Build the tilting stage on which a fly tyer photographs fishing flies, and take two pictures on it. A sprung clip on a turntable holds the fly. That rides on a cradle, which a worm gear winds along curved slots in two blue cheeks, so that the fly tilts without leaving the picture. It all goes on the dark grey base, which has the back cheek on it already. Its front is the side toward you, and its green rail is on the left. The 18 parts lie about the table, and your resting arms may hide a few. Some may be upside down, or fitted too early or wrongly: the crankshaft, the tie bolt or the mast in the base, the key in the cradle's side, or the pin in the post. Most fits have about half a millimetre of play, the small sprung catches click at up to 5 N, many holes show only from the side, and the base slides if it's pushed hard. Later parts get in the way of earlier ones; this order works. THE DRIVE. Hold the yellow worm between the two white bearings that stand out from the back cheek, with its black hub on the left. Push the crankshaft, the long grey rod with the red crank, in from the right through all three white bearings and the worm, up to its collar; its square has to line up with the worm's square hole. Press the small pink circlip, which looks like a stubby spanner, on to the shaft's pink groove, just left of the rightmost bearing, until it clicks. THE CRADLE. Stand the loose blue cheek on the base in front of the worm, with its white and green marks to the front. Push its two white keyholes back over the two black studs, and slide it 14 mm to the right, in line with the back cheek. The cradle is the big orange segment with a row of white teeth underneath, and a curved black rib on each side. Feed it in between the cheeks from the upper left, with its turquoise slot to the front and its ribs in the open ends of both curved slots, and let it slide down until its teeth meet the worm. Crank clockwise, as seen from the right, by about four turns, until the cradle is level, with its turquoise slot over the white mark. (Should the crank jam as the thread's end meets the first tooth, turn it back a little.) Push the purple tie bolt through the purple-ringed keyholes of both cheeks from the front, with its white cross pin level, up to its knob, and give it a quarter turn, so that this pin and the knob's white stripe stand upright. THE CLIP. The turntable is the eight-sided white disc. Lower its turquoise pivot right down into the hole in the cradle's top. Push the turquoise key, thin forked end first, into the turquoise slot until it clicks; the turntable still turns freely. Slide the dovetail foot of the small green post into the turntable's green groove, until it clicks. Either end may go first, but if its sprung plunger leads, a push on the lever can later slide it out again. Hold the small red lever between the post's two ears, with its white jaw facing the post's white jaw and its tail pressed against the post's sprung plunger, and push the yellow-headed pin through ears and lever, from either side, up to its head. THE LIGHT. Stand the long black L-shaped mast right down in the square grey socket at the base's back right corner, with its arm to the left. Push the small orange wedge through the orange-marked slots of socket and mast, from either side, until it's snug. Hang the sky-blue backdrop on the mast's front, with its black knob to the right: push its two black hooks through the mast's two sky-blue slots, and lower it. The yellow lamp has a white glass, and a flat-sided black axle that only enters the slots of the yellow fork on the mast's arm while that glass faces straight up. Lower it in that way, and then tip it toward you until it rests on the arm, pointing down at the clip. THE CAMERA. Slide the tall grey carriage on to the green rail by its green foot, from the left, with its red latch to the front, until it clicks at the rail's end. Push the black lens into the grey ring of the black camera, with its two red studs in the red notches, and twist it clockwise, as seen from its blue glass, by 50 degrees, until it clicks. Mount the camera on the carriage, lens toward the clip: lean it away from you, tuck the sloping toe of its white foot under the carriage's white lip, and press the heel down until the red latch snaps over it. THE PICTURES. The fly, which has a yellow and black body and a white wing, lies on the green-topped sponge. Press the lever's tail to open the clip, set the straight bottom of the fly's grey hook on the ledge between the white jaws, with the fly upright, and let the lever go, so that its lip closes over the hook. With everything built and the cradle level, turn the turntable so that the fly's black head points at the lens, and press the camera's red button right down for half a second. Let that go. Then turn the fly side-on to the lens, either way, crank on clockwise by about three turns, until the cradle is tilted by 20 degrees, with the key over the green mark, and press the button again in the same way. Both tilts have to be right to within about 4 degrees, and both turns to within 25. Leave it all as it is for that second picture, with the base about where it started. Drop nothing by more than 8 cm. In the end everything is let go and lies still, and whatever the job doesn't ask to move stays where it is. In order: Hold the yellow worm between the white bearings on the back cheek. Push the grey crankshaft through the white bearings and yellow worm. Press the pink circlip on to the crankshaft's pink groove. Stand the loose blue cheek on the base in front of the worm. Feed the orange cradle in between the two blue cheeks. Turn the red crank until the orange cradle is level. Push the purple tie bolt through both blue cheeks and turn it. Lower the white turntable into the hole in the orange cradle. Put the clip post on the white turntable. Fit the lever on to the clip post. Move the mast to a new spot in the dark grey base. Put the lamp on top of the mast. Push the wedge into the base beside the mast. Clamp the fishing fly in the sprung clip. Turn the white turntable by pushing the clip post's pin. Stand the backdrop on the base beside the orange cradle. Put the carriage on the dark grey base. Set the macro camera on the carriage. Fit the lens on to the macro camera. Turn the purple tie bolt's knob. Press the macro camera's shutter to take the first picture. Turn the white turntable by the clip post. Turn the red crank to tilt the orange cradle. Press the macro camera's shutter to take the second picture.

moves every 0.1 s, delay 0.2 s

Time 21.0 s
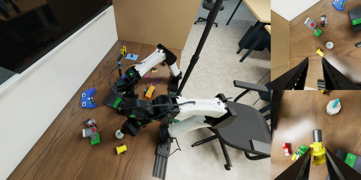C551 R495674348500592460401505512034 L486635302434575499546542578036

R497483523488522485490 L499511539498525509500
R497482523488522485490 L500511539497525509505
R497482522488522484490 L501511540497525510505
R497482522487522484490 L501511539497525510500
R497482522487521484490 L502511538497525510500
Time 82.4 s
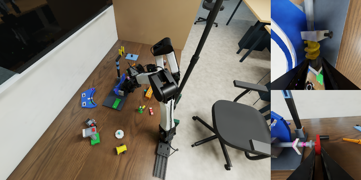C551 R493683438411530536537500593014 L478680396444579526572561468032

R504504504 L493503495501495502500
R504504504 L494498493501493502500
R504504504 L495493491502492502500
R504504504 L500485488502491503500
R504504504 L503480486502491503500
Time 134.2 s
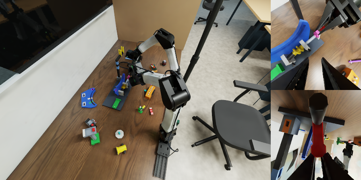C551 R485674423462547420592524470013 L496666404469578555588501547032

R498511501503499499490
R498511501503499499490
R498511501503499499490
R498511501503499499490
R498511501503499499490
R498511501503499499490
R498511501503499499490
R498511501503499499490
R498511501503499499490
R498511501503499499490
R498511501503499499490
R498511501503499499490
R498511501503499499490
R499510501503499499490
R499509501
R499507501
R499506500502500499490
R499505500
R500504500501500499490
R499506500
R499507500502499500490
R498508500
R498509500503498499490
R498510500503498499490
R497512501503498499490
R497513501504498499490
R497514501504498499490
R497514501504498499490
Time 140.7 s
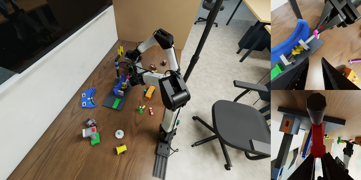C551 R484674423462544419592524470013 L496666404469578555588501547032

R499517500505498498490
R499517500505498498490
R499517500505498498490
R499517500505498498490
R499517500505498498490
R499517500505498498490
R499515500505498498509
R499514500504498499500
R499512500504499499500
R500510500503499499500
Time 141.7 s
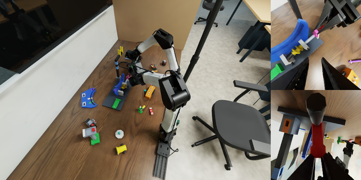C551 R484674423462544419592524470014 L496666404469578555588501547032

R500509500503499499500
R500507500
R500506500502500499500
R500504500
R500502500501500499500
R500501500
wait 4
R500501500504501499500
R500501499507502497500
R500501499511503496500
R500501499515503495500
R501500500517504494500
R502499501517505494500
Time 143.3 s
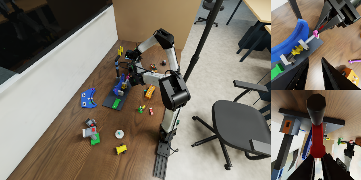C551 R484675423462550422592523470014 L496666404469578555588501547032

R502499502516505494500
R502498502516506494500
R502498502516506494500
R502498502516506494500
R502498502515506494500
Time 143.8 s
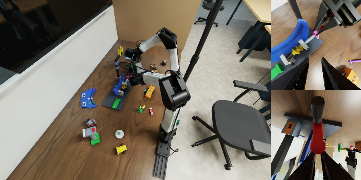C551 R484676423463566435593523471014 L496666404469578555588501547032

R502498502515506494500
R502498502514505495500
R502498503513505495500
R501497502510504497500
R501497503507503498500
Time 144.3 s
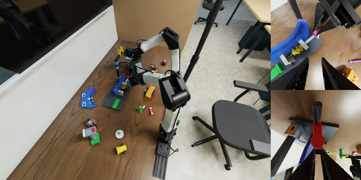C551 R484676423464578449593523470014 L496666404469578555588501547032

R501497502504502499500
R501497502503502499500
R501497502503501499500
R501497502503501499500
R500497502
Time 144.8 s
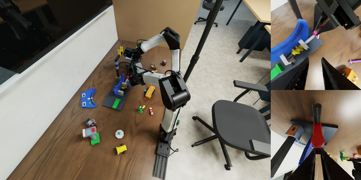C551 R484676423465580452593523470014 L496666404469578555588501547032

R500497502
R500497502
R500497502
R500497501
R500497501
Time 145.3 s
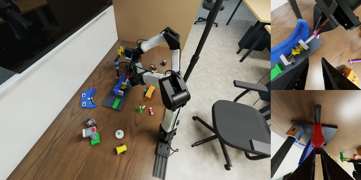C551 R484676423465582454593523470014 L496666404469578555588501547032

R500496500
R500496500
R500497500499500501490
R500497500
R500498500499499502494
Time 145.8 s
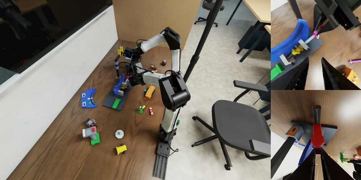C551 R484677423465582455593523470013 L496666404469578555588501547032

R500499500499499502494
R500500501499499502494
R500500501498499503490
R500501501498498503490
R501501501498498503490
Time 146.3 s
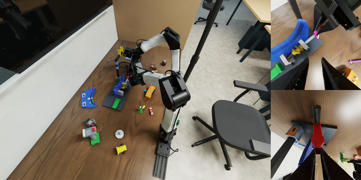C551 R484676423465582455593523470013 L496666404469578555588501547032

R502502501497498504490
R502502501497498504490
R502502501496497504490
R502502501496497504490
R502502501496497504490
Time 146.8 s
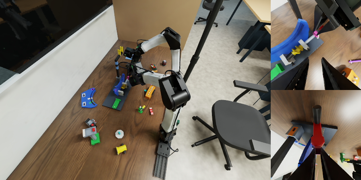C551 R484676423464581454593524471013 L496666404469578555588501547032

R502502501497497504490
R502502501497497505490
R502502501497497505490
R502502501497498504490
R501503501497498503490
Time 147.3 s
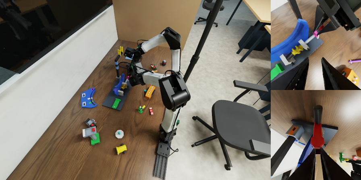C551 R484677424463580452592526472013 L496666404469578555588501547032

R501504501497498503490
R501505501497498502490
R500505501497498502490
R500506501498498502490
R500507501498498502490
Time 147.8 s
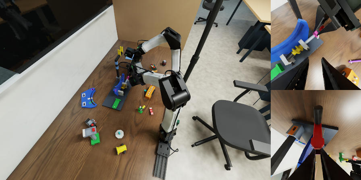C551 R484677424462579452592527472013 L496666404469578555588501547032

R500508501497498502490
R500508501497499502490
R500507501497499502490
R500507501497499501490
R500506501497499501490
R500506501497499501490
R500506501
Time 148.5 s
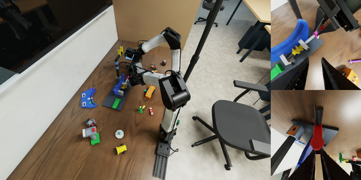C551 R484677424461579452592528472013 L496666404469578555588501547032

R500506501
R500506501
R500506500
R500506500
R500506500
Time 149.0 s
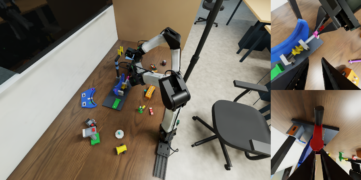C551 R484677424461576449592529472013 L496666404469578555588501547032

R500505500
R500506500
R500506500
R500506500
R500506500
R500505500
R500504500
R500504500501500500490
R499503500
R499504500
R499504500
R499505499503500500490
R499506499503500500490
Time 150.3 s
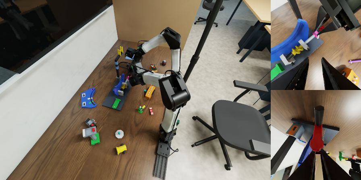C551 R484677424460576448592529472013 L496666404469578555588501547032

R499506500503500500490
R499507500504500499490
R499507500504500499490
R499507500504500499490
R499507500504500499490
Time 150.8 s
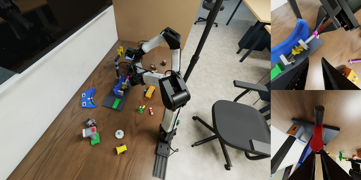C551 R484677424459575448591530472013 L496666404469578555588501547032

R500507500504500499490
R500507500504500499490
R500507500504500498490
R500507500504500498490
R499507500504500499490
R499507500504500499490
R500507500504500498490
R500507500504500498490
R499507500504500498490
R500507500504500498490
R500505500503500499490
R500503500502500499490
R500502500501500499490
R500501500500500500490
R500501500500500500514
R500501499500500500514
R500500499500500499510
R499495497
R499495496
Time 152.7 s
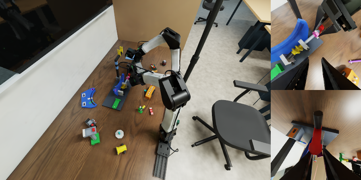C551 R484678425459576449591530471025 L496666404469578555588501547032

R499495497
R501491500
R503487503
R505480508
R507473514500500503500
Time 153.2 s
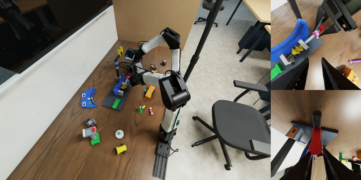C551 R485678425461576448592528472025 L496666404469578555588501547032

R505468517501501505500
R501464518503500508500
R497469510503499509500
R494474505502498509500
R494479502501499507500
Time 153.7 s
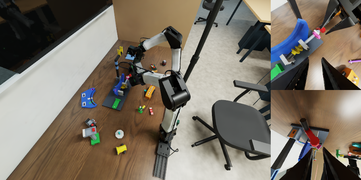C551 R490674429463577448592524470025 L496666404469578555588501547032

R494480502501499507500
R493480502501500507500
R494480502501500507500
R495483501500500505500
R497489500500499503500
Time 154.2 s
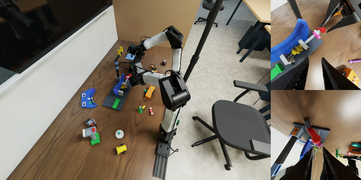C551 R490672430461577449592527471025 L496666404469578555588501547032

R498495499
R499499499
hold
hold
hold
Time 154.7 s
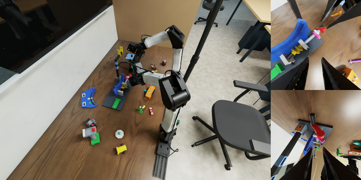C551 R489669430460576449591530472025 L496666404469578555588501547032

R503499502503499501500 L489497498500500498500
R506497504507497502500 L477493495500501496500
R510495506510495504500 L466487495500501495495
R514495507513493504500 L459482496501501495495
R517498508514492504500 L460481498501502494500
R519502507514492503500 L461484496501502495493
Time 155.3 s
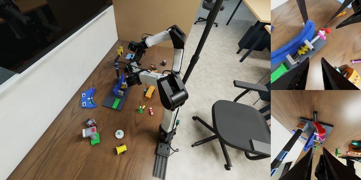C551 R490665431457576452590537478025 L487663401472580553587498549028

R519504507514492502500 L461487493501502496493
R519505507515491502500 L461489491501502496500
R514507506511494501500 L473493495501502497500
R515507506511494500500 L473496493502501498495
R516507506512493500500 L471498488501501498495
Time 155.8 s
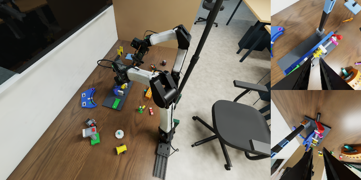C551 R494661432455579459588547495025 L471658397475582551586493551022

R518505507514492501500 L462499483500499498500
R514507506511494500500 L471499487
R514507506511494500500 L473502488500500500495
R516508506512493499500 L472504485500500499495
R518506507514492500500 L464506480500498499500
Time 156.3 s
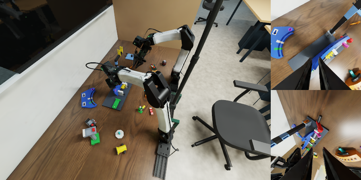C551 R497658433455582464586551508025 L460658392475583550584492554015

R514507506511494499500 L472505483
R514508507511494499500 L474506484500499500500
R515508507512494498500 L473507483499499500500
R517506507514493499500 L466511478499498500500
R514507506511494499500 L474510482
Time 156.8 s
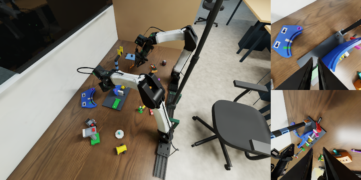C551 R501656434455584471582552523025 L449660384473584548582493558013

R514508506512494499500 L475512482499499500500
R515509506512493498500 L474513482498499501500
R517507507514492498500 L468517477498498501500
R514507506511494498500 L475514481
R514507507512494498500 L475517482498498501500
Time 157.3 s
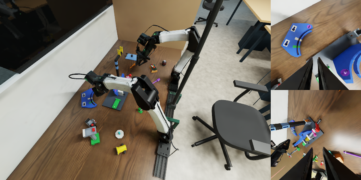C551 R505653435453585477576552538025 L438665376471585544579495561013

R516508507513493497500 L473519483497497502500
R517507507514492497500 L469523481497496503500
R518504509517490498500 L470529480496495503500
R520503509519488498500 L473531482495495503500
R522502510521486498500 L480528492496497502500
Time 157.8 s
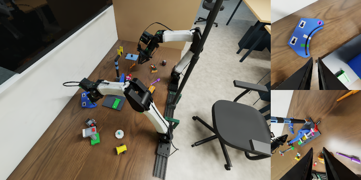C551 R509651436452587485570548553025 L428674369468586540576498565013

R522502510522486497500 L484525499497499501500
R522503511523486496500 L488515501
R522503512523486495500 L491506500
R522502512523485495500 L493501500
R522502512523485494500 L493499500
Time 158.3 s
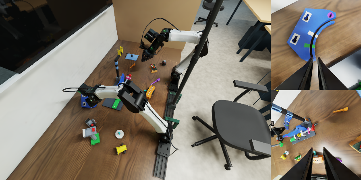C551 R517646438451587498557533575025 L425683368467587536574500567013

R522501512523485494500 L493499500
R521501512522487493500 L493500500
R516503511517490494500 L495501500
R513504511514493494500 L498503499
R512504510512494494500 L499503498
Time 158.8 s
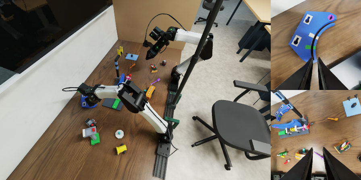C551 R524642440452587511542511590025 L423682369466586537575501567013

R512504510511496494500 L499501498
R511503510510496495500
R508503509508498495500 L499499499
R507503508507498495500
R507502508507498496500
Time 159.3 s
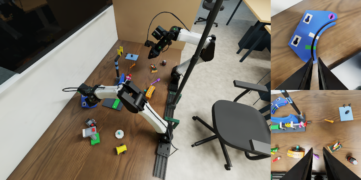C551 R528641442453587517534500594025 L423683369466587536575501566013

R507499508507498497500
R506500508506499497500
R503501507505501497500
R501502507503502498500
R501502506503502498500
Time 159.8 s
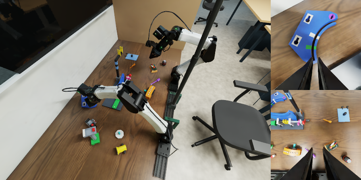C551 R530641443454587520530495595025 L423682368466587536575501567013

R501502505502502498500
R501502505502502498500
R500502504
R500502503
R499502502
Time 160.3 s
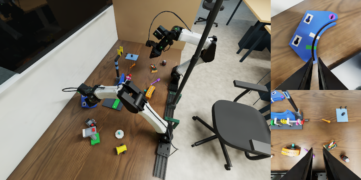C551 R531641444455587522531493595025 L423682368466587536575501567013

hold
hold
hold
hold
hold
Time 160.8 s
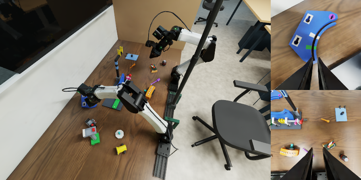C551 R531642444456587522532492594025 L423682368466587536575502567013

L498506501
L495512502500499500500
L494516504
L496518504
L497514504
L497510505
L497507506
L498507506
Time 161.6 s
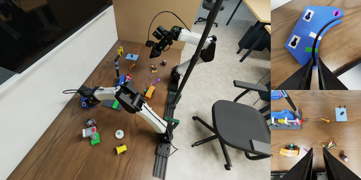C551 R531642444456587522532492594025 L421688369466587536574502567013

L498508506
L499510507
L501510506
L503510505
L504510504
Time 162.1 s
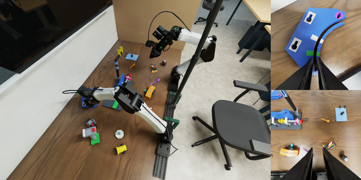C551 R531642444456587523532492594025 L418689370464586536574502567013

L504510504
L505510504
L505510504
L505510502
L504510501
L504510501
L505509501
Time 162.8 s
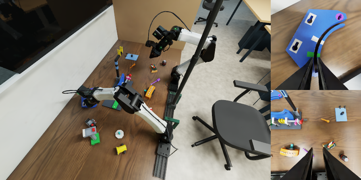C551 R531642444456587523532492594025 L418689370463586537573502568013

L505509501
L505509501
L505509501
L504509500
L505509500
L505509500
L505509500
L504506500500500499500
L504503500
L506502498
L508501497
L511501496
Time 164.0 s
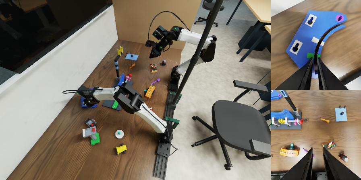C551 R531642444456587523532492594025 L417689371462585537573503568013

L513501496
L513501496499501497500
L513501496499501496500
L512500496499501496500
L512500496499501496500
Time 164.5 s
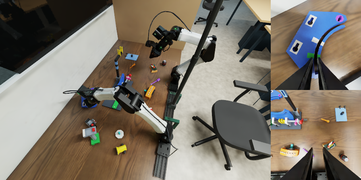C551 R531642444456587523532492594025 L417689371461584537573503568013

L512500496499501497500
L512500496499501497500
L511500497499500497500
L510500497499500497500
L510500497499500497500
L507500498
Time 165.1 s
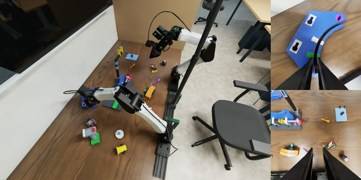C551 R531642444456587523532492594025 L418689370462585537573503568013

L507500498
L505500499
L505500498
L504500499
L502500500
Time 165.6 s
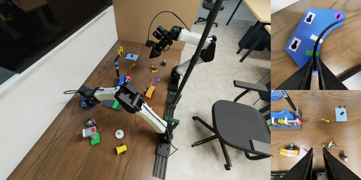C551 R531642444456587523532492594025 L420689370463585537573503568013

hold
hold
hold
hold
L492493501502500503500
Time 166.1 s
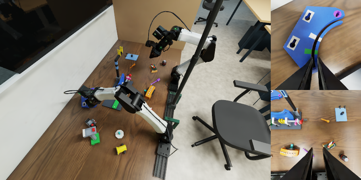C551 R531642444456587523532492594025 L423691369467588535574501568013

L492493501501500503500
L494494502501501502500
L496495503501501501500
L495497504
L494499505
L493501505
L492503506
L493503506
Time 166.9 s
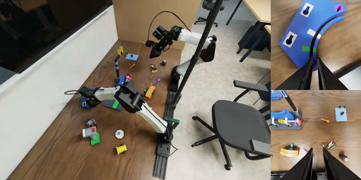C551 R531642444456587523532492594025 L422691369467588535573500568013

L494503505
L495502505
L495502505
L495502505
L495502505
L497502504
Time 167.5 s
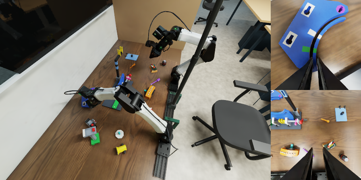C551 R531642444456587523532492594025 L421691370467587535573500568013

L499501503
L499501502
L500501502
hold
hold
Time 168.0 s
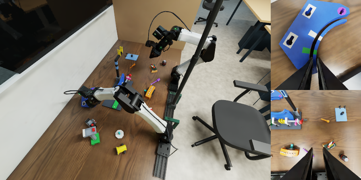C551 R531642444456587523532492594025 L420691371466587536574501568013

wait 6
L501501500500500500487
L501501500500500500487
L502501499500500499492
L502501499500500499492
L502501499500500499492
